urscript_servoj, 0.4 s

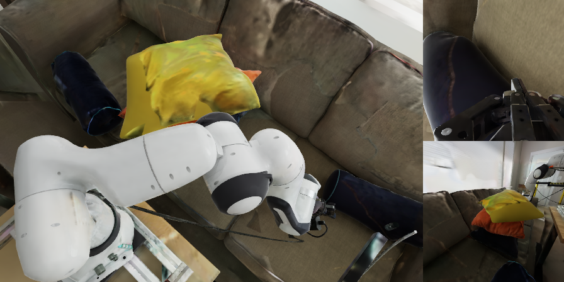R joints -29 82 -9 -73 -138 148 80, 561 -471 233, 40 -73 -55, -27 48 -83, 0. Camera 87 -297 1316, 33 30 -89, 67 -75 0
servoj([-0.5038, 1.4339, -0.1484, -1.2661, -2.4132, 2.5867, 1.3883])
rq_move(254)

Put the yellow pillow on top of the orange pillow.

servoj([-0.4842, 1.4814, -0.1144, -1.1799, -2.2970, 2.5822, 1.2705])
